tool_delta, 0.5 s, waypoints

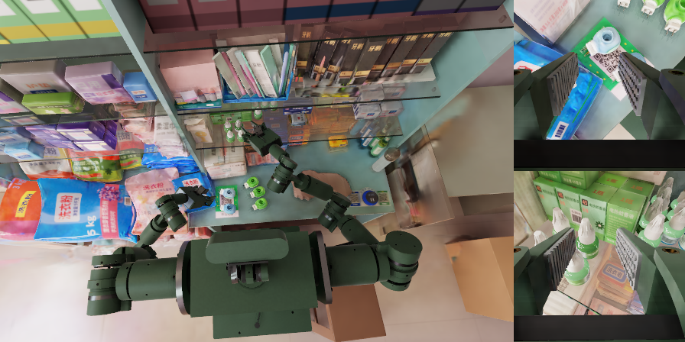R -55 1019 568, -44 56 71, 85 -1 53, 41. L -241 1207 317, 27 91 30, 75 0 -66, 39. Camera 1397, -2 94 34, 100 2 0

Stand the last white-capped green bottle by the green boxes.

R513593542479499514502 L500500500500500500502
